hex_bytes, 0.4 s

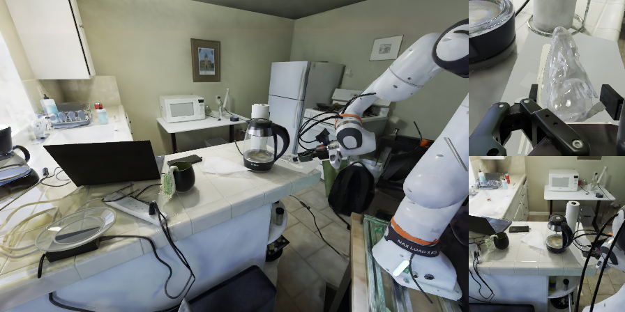R 335 416 902, -73 46 51, 58 2 82, 73. Camera 771, 1 42 91, 100 -1 0

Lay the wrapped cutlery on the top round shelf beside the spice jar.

8037FD8018008008002D3
